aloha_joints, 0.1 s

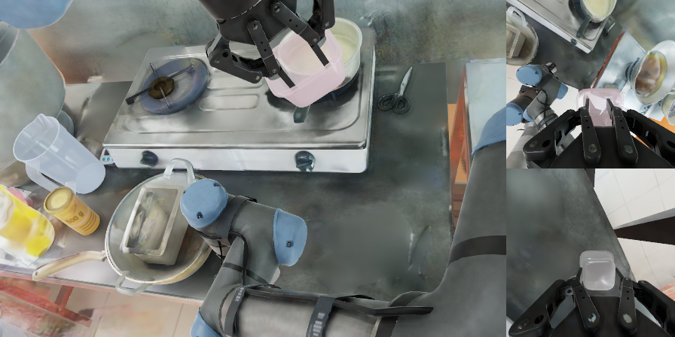R joints -14 -121 -99 -50 90 -165, 277 264 30, 0 0 -100, -86 50 0, 64. L joints -94 -73 -77 -112 74 -34, 336 75 540, 10 -29 -95, 47 -83 30, 36. Camera 11 -23 843, 51 34 -79, 20 -94 -27
[-1.634, -1.279, -1.349, -1.960, 1.288, -0.602, 0.41, -0.244, -2.105, -1.736, -0.876, 1.572, -2.872, 0.73]

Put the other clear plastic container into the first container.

[-1.634, -1.279, -1.349, -1.960, 1.288, -0.602, 0.42, -0.243, -2.109, -1.743, -0.866, 1.572, -2.871, 0.73]
